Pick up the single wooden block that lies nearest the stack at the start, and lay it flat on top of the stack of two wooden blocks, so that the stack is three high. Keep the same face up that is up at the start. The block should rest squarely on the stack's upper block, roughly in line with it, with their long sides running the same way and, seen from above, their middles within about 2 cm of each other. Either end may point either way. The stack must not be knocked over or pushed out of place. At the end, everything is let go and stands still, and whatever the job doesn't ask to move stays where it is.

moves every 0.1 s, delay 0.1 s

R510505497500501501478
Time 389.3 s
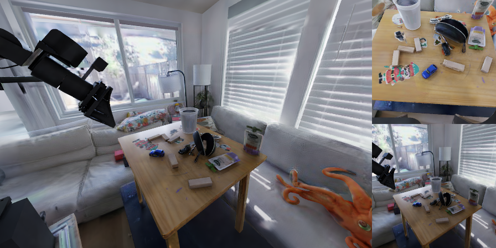C522 R437536351556571543562498422074

R521509493499503501478
R538519489498504502489
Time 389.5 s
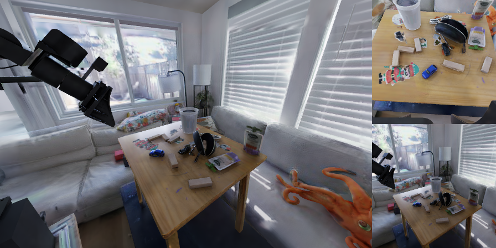C522 R438536351557570543561498421042

R553529485497506504509
R559537485496505506500
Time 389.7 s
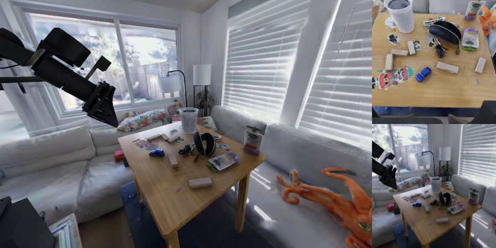C522 R446538347559571539557498418053

R558538486497505507500
R557534488498504506500
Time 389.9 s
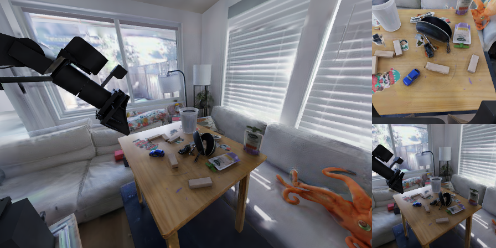C522 R455544344558574534552498415052

R557532489499504505500
R557534487498506505500
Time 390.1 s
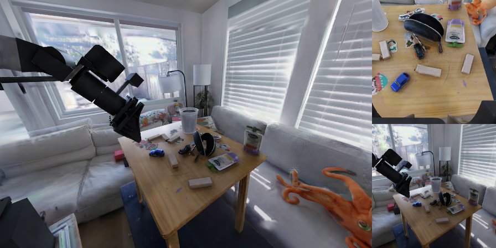C522 R464548342558575531549498413052

R556538486498507507500
R555542485497508508500
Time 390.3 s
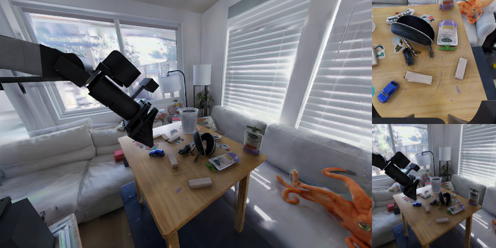C522 R474552340558577528545498411052

R554545484497509509500
R551549482497512511500
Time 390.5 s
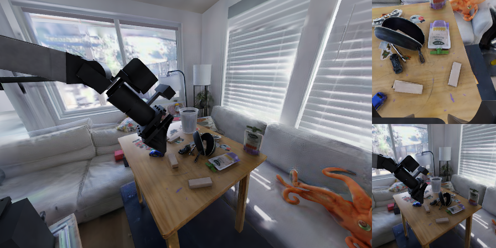C522 R484556338558578525541498409052

R548552481496515514500
R536556481496519518500
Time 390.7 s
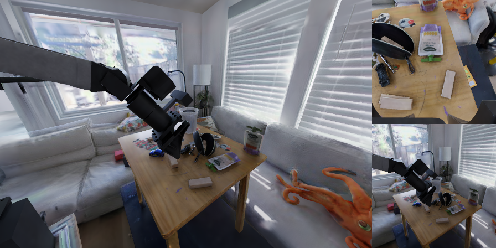C522 R492559337558578523538499408052

R525559481496522520500
R505553483496519520500
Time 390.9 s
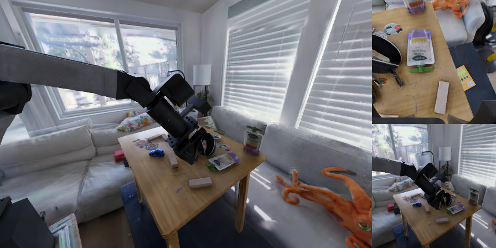C522 R504565336557580517529500404052

R492545485496515518500
R483535486496510516500
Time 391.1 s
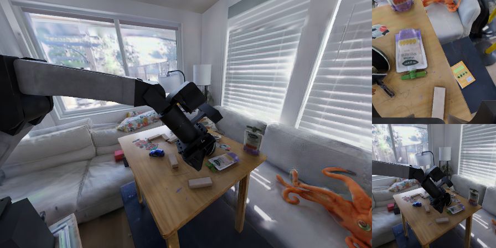C522 R505570335554583513522501403052

R484527488496507513500
R487525490497505510500
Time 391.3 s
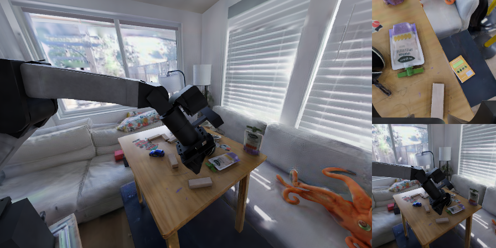C522 R504570334552585512520501402052

R488527490497505510500
R488529490497504510500
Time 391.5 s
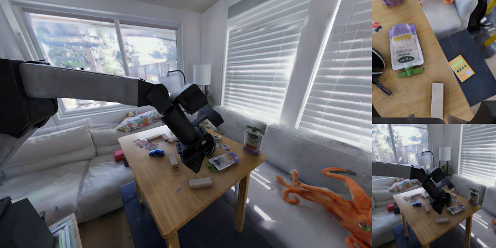C522 R504569334552585512520501402052

R488529490496504510500
R490526491497503509500
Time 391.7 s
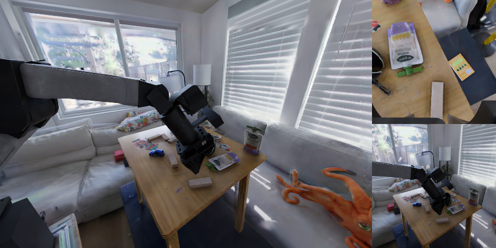C522 R503572334550586510518501402052

R492519493498502506500
R496507496499501503500
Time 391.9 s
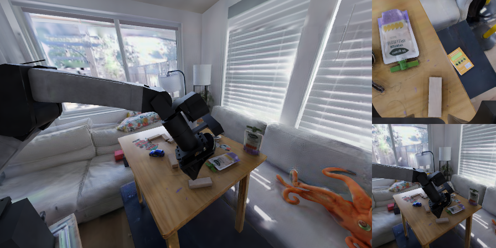C522 R501577332545589508517500401052

hold
R500498501
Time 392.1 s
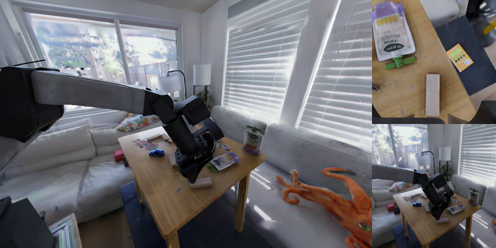C522 R501577332544589507516500401052

R501497502
R501497502
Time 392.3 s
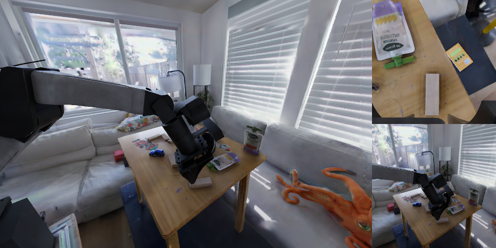C522 R501577331544589507516500401052

R501497502
R501498502
R501498502
R501498502
R501498501
R501498501
R501498501
R501498501
R501498501
R501498501
R501498501
R501498501
R512501501501500497500
R520503502501501496500
R526505503501501495500
R524511502501501496500
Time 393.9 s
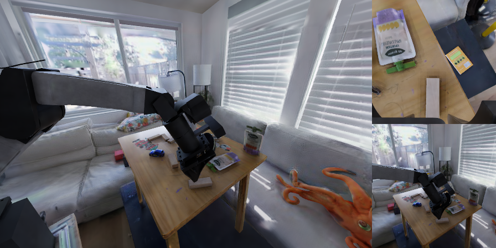C522 R506574333549587508516500401052

R515517500
R508520498
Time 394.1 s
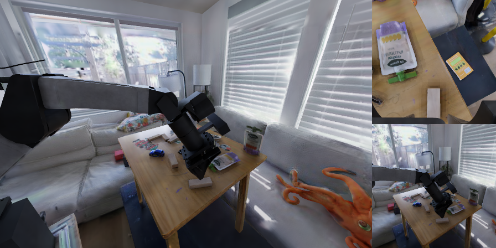C522 R508575333550586508516500401052

R505520497499501502500
R502519497499501503500
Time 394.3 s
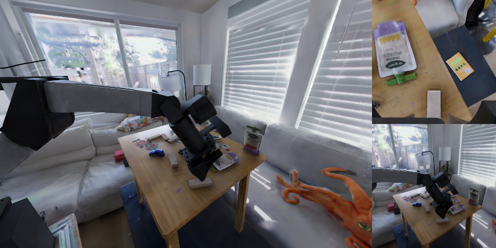C522 R509577333550586508516500401052

R502520497499501503500
R501521496499501503500
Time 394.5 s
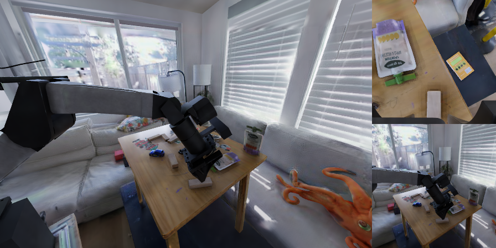C522 R509578334549587508516500401052

R499521496499501504500
R500519496499501503500
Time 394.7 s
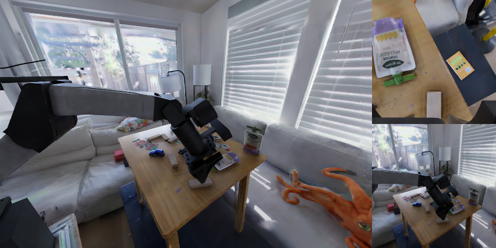C522 R509579334549587508516500401052

R500518496499501503500
R500516496
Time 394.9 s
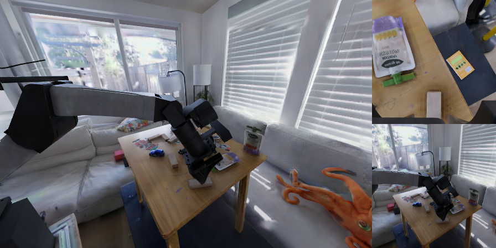C522 R509580334548587508516500401052

R500514496
R500513496
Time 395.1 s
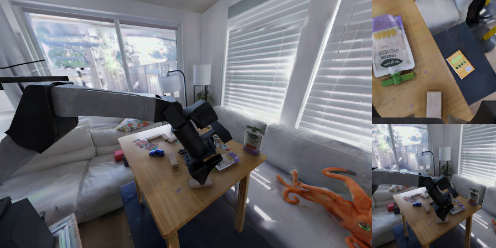C522 R509580333548587508516500401052

R500513496
R500512496
R501508497
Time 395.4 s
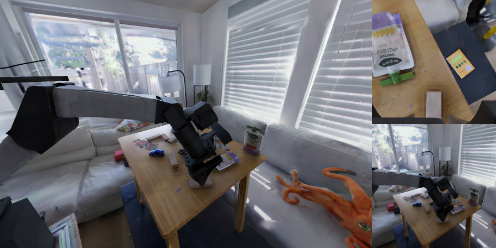C522 R509583333547588507516500401052

R501503498
R502499499
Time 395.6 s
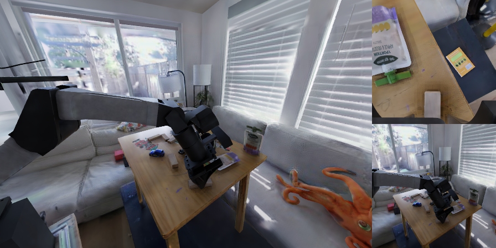C522 R508584332546589507515500401052

R502496500
R502496500
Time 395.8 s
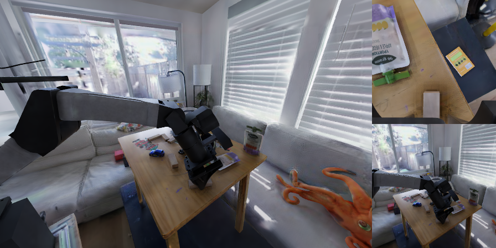C522 R508584332546589507515500401052

R502496501
R501497501
R501497500
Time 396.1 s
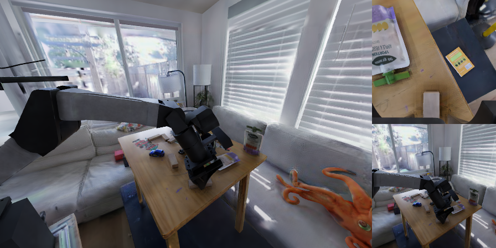C522 R509584332546588507515500401052

hold
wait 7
R500499500500500500460
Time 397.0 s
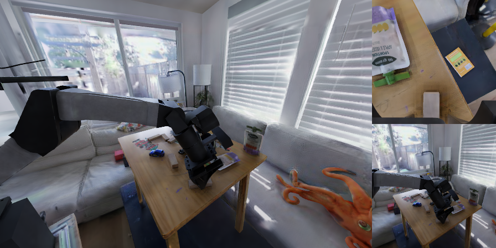C522 R509584332546588507515500401052

R500499501500500500460
R500499501500500500461
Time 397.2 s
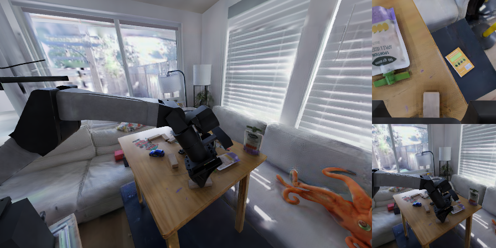C522 R509584332546588507515500401022

R500499501500500500478
R500499500500500500479
